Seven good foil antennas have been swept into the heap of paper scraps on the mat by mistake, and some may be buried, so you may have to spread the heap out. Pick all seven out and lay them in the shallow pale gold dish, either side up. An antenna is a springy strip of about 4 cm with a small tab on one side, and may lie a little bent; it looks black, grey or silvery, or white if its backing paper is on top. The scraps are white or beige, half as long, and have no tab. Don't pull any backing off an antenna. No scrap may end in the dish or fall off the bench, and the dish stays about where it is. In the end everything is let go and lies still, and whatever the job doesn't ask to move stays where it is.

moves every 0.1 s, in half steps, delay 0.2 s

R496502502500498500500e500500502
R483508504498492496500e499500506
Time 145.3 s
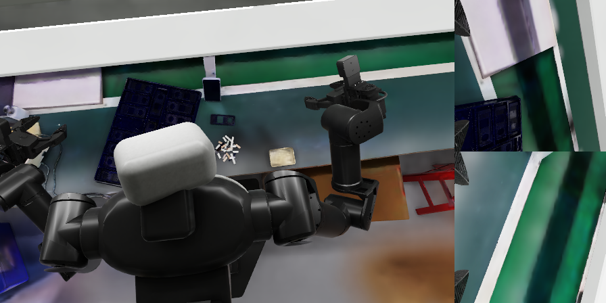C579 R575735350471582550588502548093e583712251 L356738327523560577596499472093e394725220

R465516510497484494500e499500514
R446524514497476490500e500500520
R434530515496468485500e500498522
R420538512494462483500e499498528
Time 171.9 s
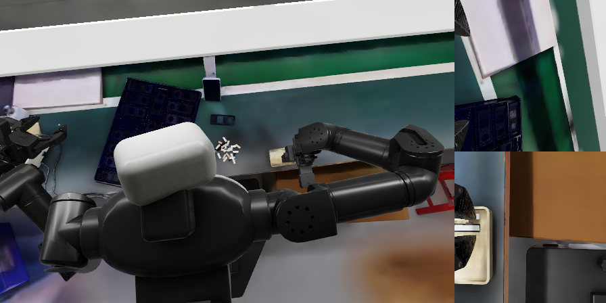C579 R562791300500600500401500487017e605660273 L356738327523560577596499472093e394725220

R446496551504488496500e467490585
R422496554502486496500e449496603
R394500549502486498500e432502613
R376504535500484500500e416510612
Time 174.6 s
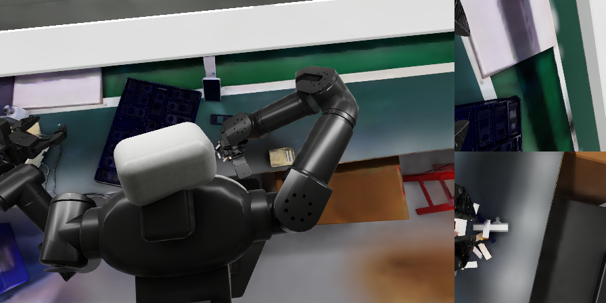C579 R505795306500600500406500466017e565669317 L356738327523560577596499472093e394725220

R502510500
R502510500
R500510500
R500506500
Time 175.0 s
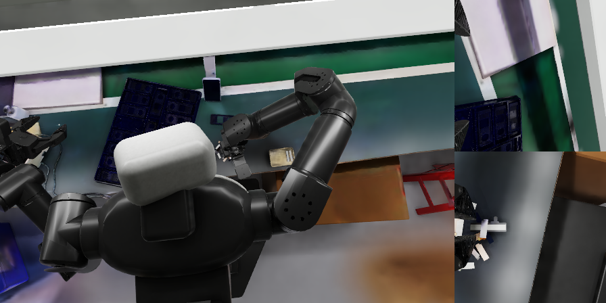C579 R505797307500600500406500466017e565670317 L356738327523560577596499472093e394725220

hold
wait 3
R502500500500500500495
R502500500500500500495
R500500500500500500495
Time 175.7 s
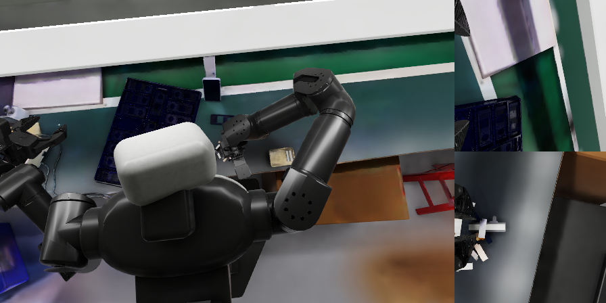C579 R505798306500600500406500466016e564670317 L356738327523560577596499472093e394725220

R500500502500502500495
R500500502500502500495
R500500500500500500495
R500500500500500500495
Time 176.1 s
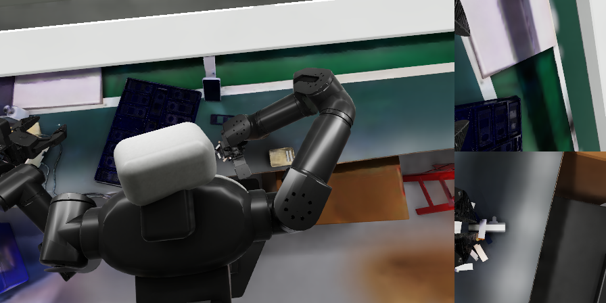C579 R505798307500600500406500466010e564670317 L356738327523560577596499472093e394725220

R500500500498500500495
R500500500500500500495
R502488500500500502508
R502476500497500506500
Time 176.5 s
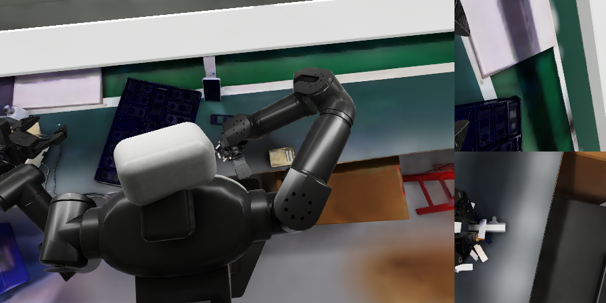C579 R505798307500600500406500466010e565670316 L356738327523560577596499472093e394725220

R502476502499500506500
R506478505498500516500
R510476501495500526500
R517478508496502522500
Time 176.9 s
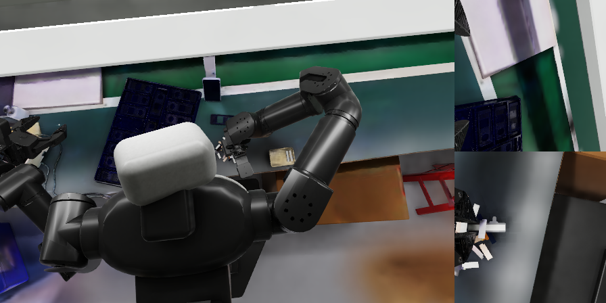C579 R505793306492600498406492466010e570667314 L356738327523560577596499472093e394725220

R513476507495500524500
R513476507495500530500
R517482508496502522500
R519484510495502524500
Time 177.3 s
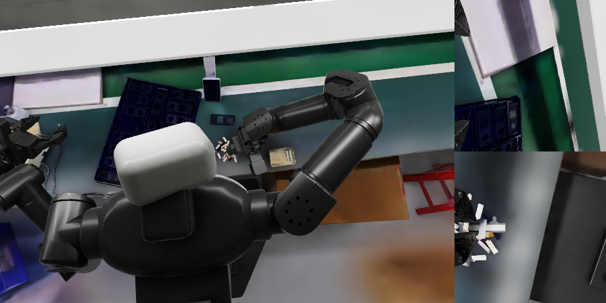C579 R507788307472596494410472466010e581662307 L356738327523560577596499472093e394725220

R517480510495500532500
R521490508496502520500
R517488508496502520500
R515482508495500532500
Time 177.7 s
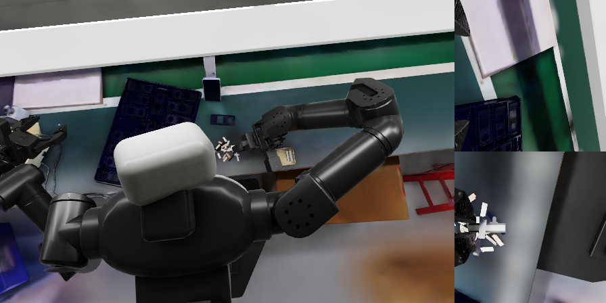C579 R510785308456589491416456468010e590660299 L356738327523560577596499472093e394725220

R527486513492502535500
R527488511492502535500
R519498506496500518500
R512506499
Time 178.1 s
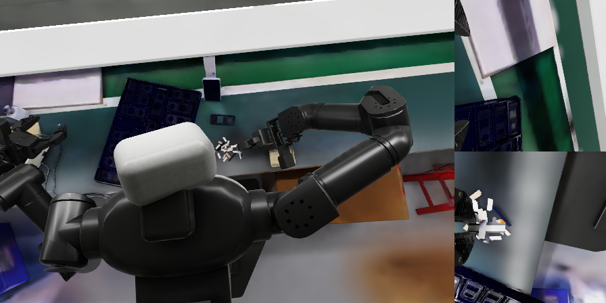C579 R512781310434574487431433471010e594661294 L356738327523560577596499472093e394725220

hold
hold
hold
hold
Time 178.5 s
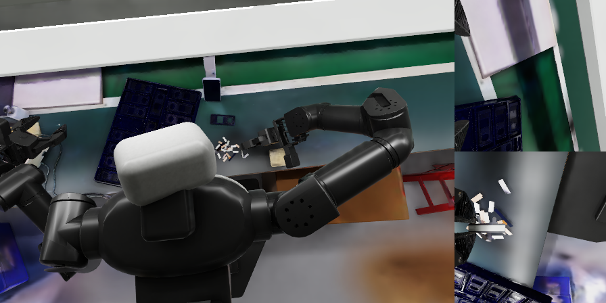C579 R514781310433573487432433471010e594661293 L356738327523560577596499472093e394725220

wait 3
R504502502500502498500e502498498
R516508504501504492500e505496494
R531514507504506484500e507492491
R549520511505508476500e509488487
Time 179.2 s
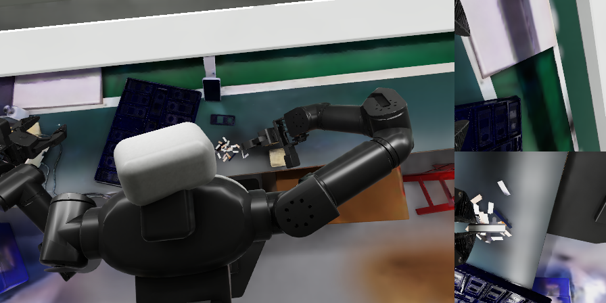C579 R515782310435575487430435471010e595661293 L356738327523560577596499472093e394725220

R561522513505512470500e512486483
R571520510506514464500e514486479
R578516504504514462500e514486477
R580510501502512462500e515488475
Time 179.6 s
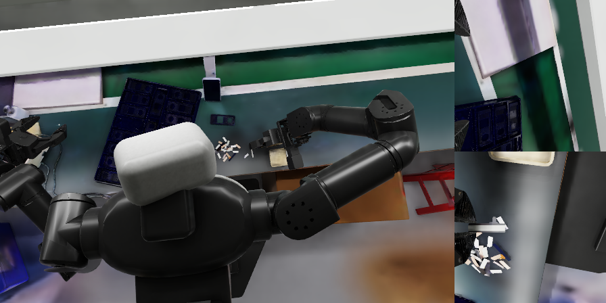C579 R528788312453588495415454475010e597659290 L356738327523560577596499472093e394725220

R583504497502512462500e515488475
R579498492502512464500e515490475
R572494488501510468500e513492475
R562492486501508472500e510494479
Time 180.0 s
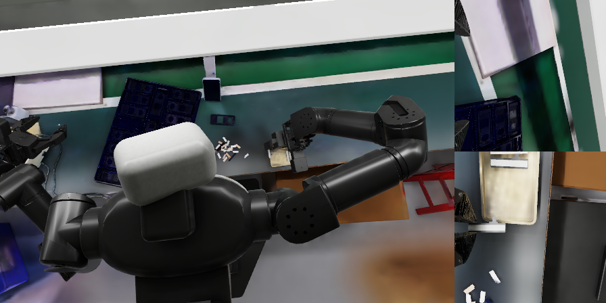C579 R546789311481598499404481482010e600657286 L356738327523560577596499472093e394725220

R552490487501508476500e508496483
R537490490500506484500e507498487
R519494494499504492500e505498492
R506498497e502500496
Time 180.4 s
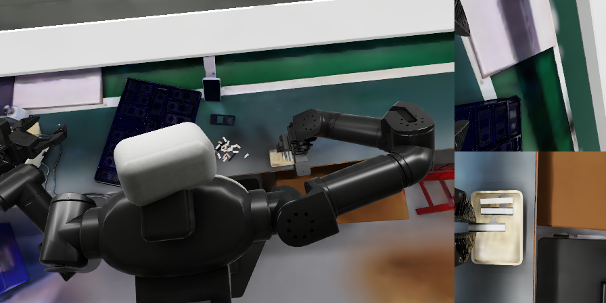C579 R558788309498600500401499487010e602656282 L356738327523560577596499472093e394725220

hold
hold
hold
hold
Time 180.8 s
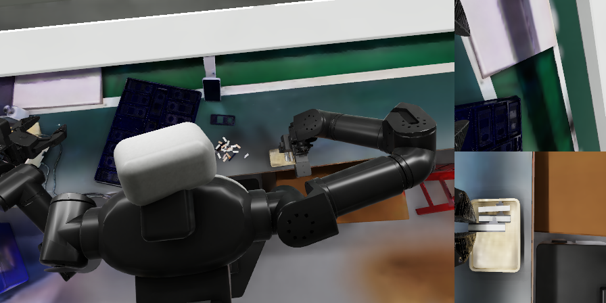C579 R558788308500600500401500487010e602655282 L356738327523560577596499472093e394725220

R500504500
R500508500
R500510502
R502510502
R502510502
R502510502
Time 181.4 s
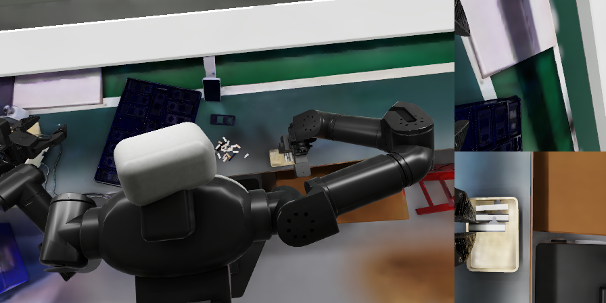C579 R558789308500600500401500488010e601656283 L356738327523560577596499472093e394725220

R502510502e500510500
R502508502e500510500
R502508500
R502510502
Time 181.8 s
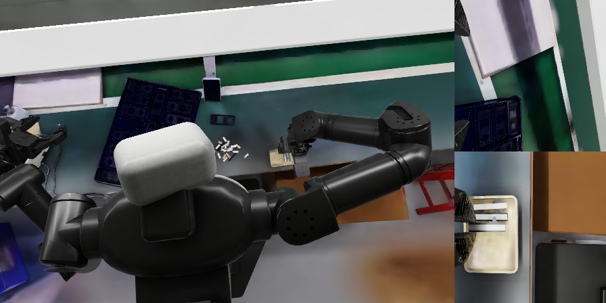C579 R558791308500600499401500488010e601657284 L356738327523560577596499472093e394725220

R502510504
R502510504
R502508502
R502506502
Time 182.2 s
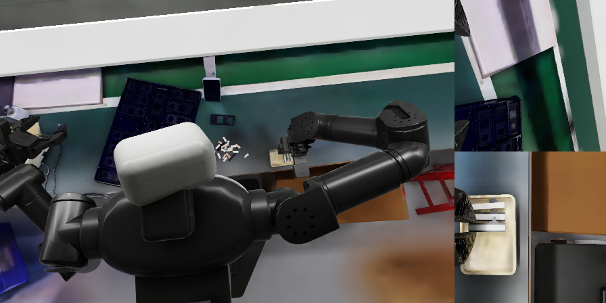C579 R558793308500600499401500488010e600657285 L356738327523560577596499472093e394725220

R502504502
R500502504
R500502504
R502500504
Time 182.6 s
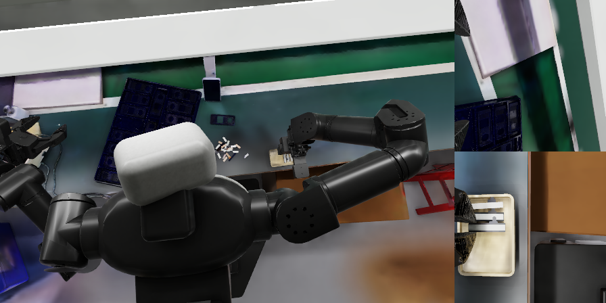C579 R558794308500600499401500488010e600658285 L356738327523560577596499472093e394725220

hold
R502500502500500500514
R500500502
R500490500
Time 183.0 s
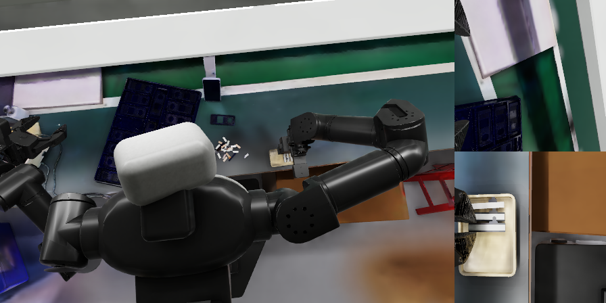C579 R558794308500600500401500488012e600657285 L356738327523560577596499472093e394725220

R500480500500500500495
R498486500502500500495
R498494502502500500495
R500500498500500500495
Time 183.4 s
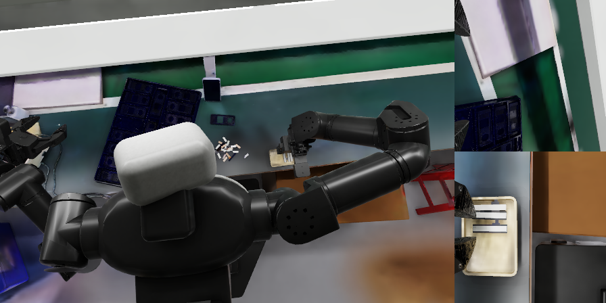C579 R558791308500600500401500487018e601657284 L356738327523560577596499472093e394725220

R500500500500500500495
hold
hold
hold
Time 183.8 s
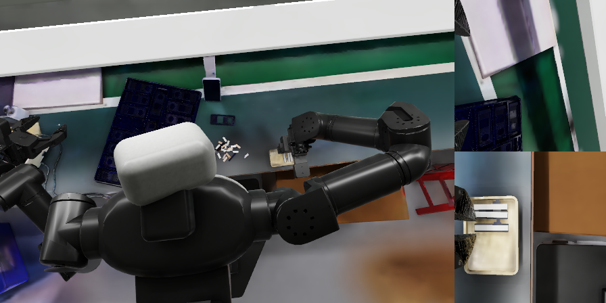C579 R558791308500600500401500487013e601657283 L356738327523560577596499472093e394725220

hold
R494500501e497500506
R479498510502504504500e495498512
R456494519503510508500e490498519
R437492525503514510500e485500527
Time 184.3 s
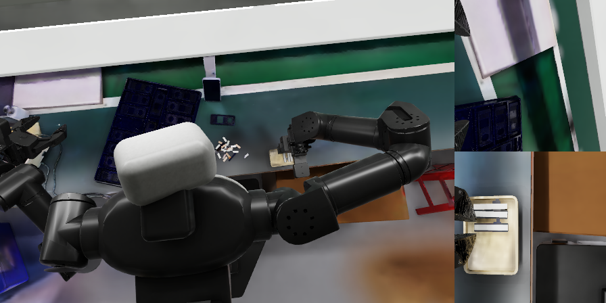C579 R557791309499600501401499489013e600657285 L356738327523560577596499472093e394725220

R420490530503518512500e480500534
R410490533504522515500e476502540
R404490532502524514500e471502543
R403490526501528514500e465506549
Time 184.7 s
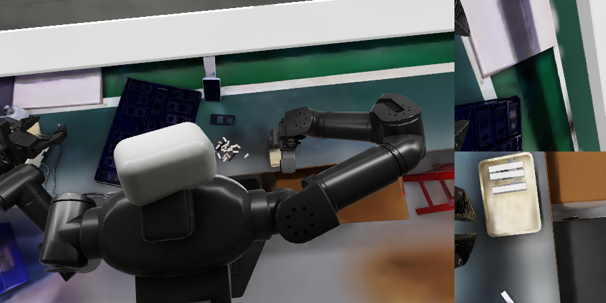C579 R542789316491599505401490503013e596657291 L356738327523560577596499472093e394725220

R403492524501530512500e460508550
R410496513497530508500e456514550
R417500501495532506500e455518547
R426504492494532503500e451518545
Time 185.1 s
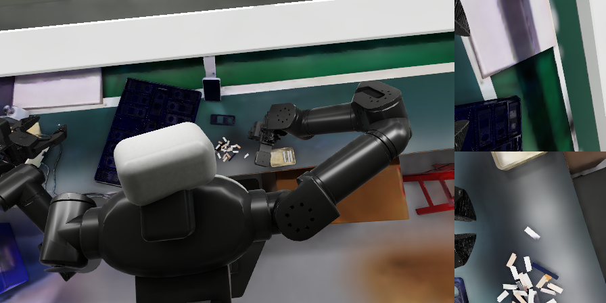C579 R523788322484598508405483526013e589658301 L356738327523560577596499472093e394725220

R438508477492528499500e449520543
R451510471490526495500e450522539
R464512460489526493500e450524533
R474512457491522491500e453524529
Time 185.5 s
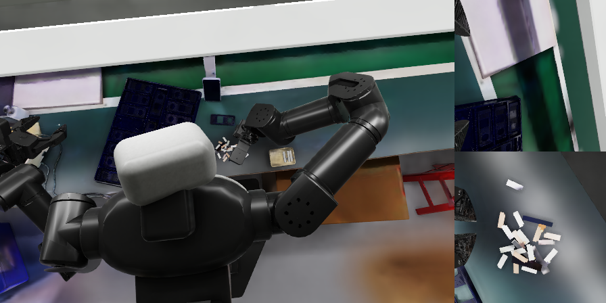C579 R512789320488599507414486548013e579662309 L356738327523560577596499472093e394725220

R483512454491518489500e457522524
R489508455491514489500e462520518
R494506461493510491500e470516515
R497504470495506493500e477512510
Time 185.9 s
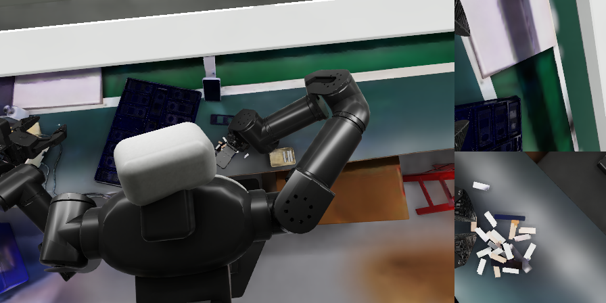C579 R509791312497600502421496561013e570666314 L356738327523560577596499472093e394725220

R498502482496504496500e487508505
R495500491e494504501
R496500496
hold
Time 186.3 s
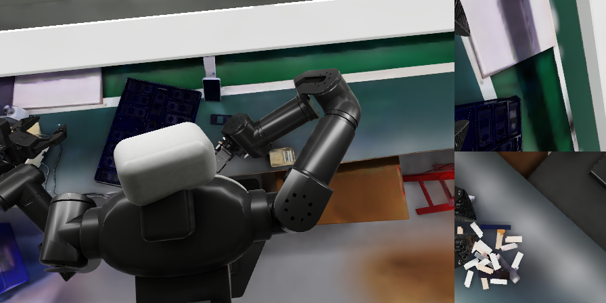C579 R509792308500600500423500564013e567668316 L356738327523560577596499472093e394725220

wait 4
R498504498
R496508496
R496510496
R496510496
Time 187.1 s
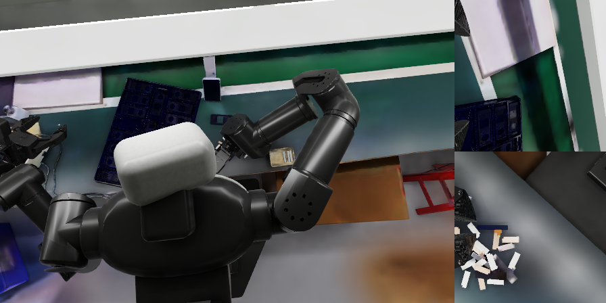C579 R508793307500600500423500564013e566669316 L356738327523560577596499472093e394725220

R496510498
R496510498
R498508498
R498508498
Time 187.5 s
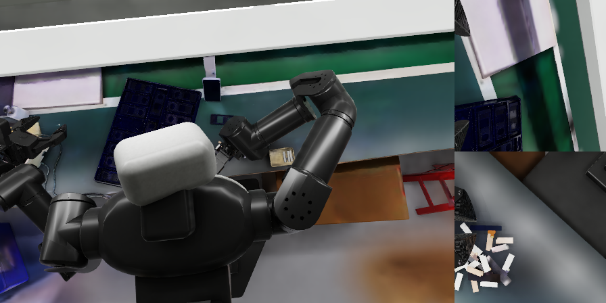C579 R507795306500600500423500564013e565671316 L356738327523560577596499472093e394725220

R498506500
R500506502
R500508502
R500510502
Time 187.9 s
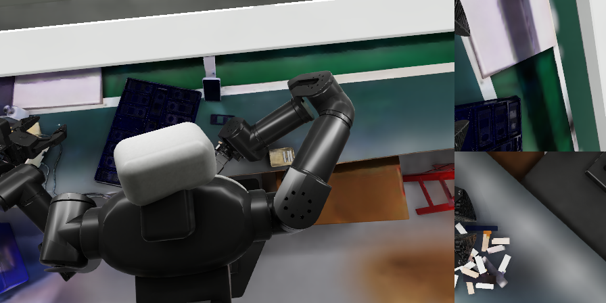C579 R507796305500600500423500564013e564672316 L356738327523560577596499472093e394725220

R500510500
R500508502
R500508502
R500510502
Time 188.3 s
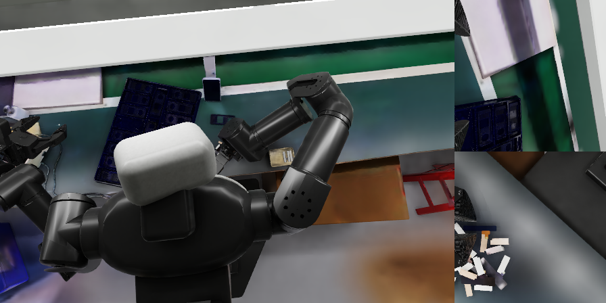C579 R507797305500600500423501564013e564673316 L356738327523560577596499472093e394725220

R500506502
hold
hold
hold
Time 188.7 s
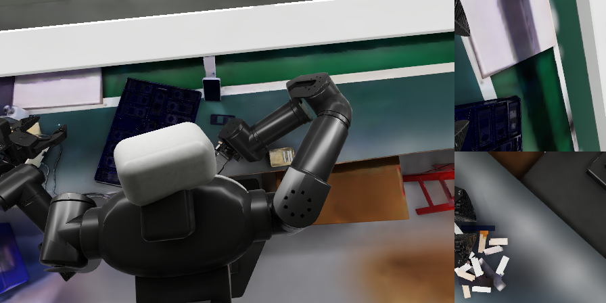C579 R507798305500600500423500564013e564674316 L356738327523560577596499472093e394725220

hold
R500502502500500500495
R500502502500500500495
R500502502500500500495
R502500502500500500495
R502500502500500500495
hold
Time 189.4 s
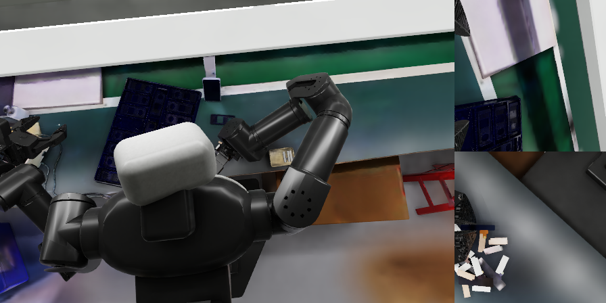C579 R507798305500600499423501564005e563674316 L356738327523560577596499472093e394725220

hold
R502500500502500500508
R504488500
R506476503
R504472502
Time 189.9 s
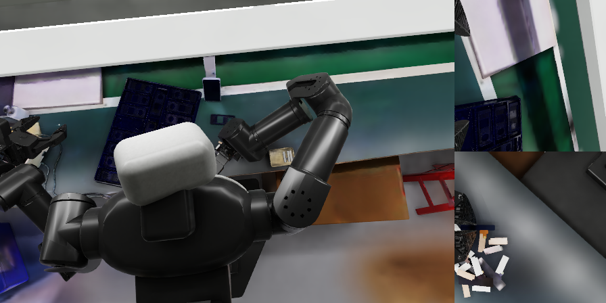C579 R508798305500600500423500564005e564673316 L356738327523560577596499472093e394725220

R512478503
R520482502
R524482505
R524482505
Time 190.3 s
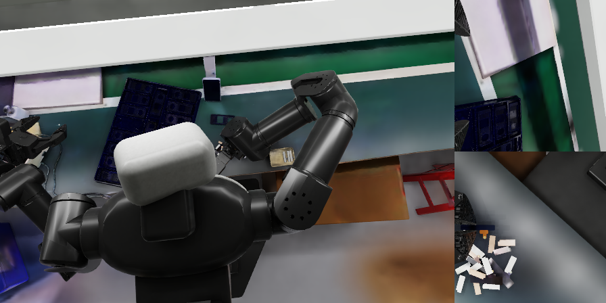C579 R510793306500600500423500564005e567670315 L356738327523560577596499472093e394725220

R524482505
R512488501
R502494500
hold
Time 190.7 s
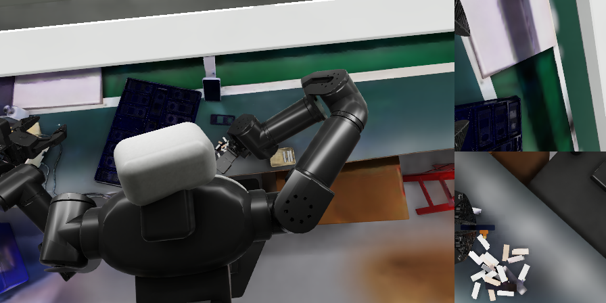C579 R514791307500600500423500564005e571666314 L356738327523560577596499472093e394725220

hold
R498498502e502498498
R497498512502496504500e511494495
R493496523503492508500e519490490
R501496532505488511500e528484485
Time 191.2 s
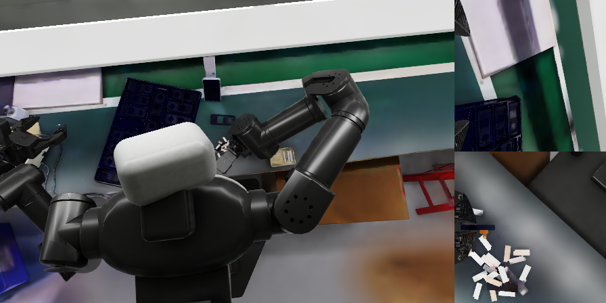C579 R513790307499600500422499563005e572665313 L356738327523560577596499472093e394725220

R504494537509484513500e534482480
R514492538509480511500e541480474
R522490535509474509500e544480468
R533490530509472507500e546480465
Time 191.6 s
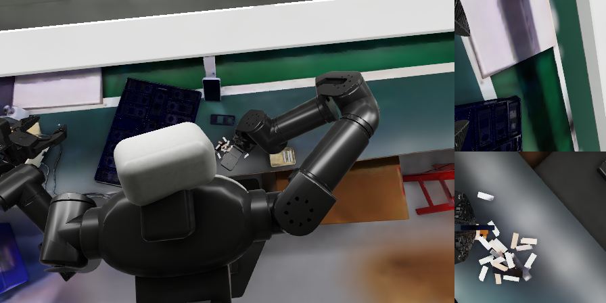C579 R513789313489599504415489552006e579662309 L356738327523560577596499472093e394725220

R548494519508470503500e547482459
R561498509506466499500e547484457
R575502498505466494500e545484455
R586504487503466492500e541486452
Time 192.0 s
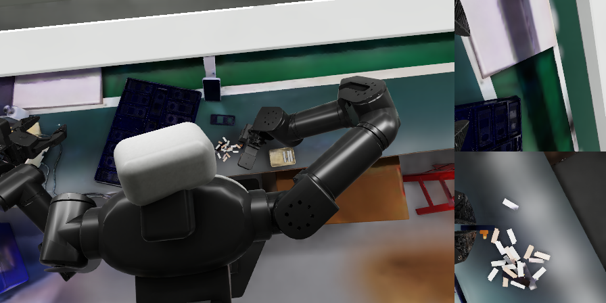C579 R521787317484599506406483528006e588658301 L356738327523560577596499472093e394725220

R593508480501468490500e539490452
R597512476499470486500e533494453
R596512472499472486500e529498457
R586510471498478486500e524498462
